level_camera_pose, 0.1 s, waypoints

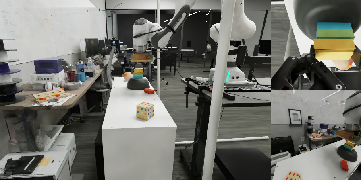R 25 195 1103, -1 87 49, -100 0 -3, 64. Camera 321, 0 30 96, 100 -1 0
R506549526499587549400500497064

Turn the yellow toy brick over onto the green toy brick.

R505549526499587550400500498023
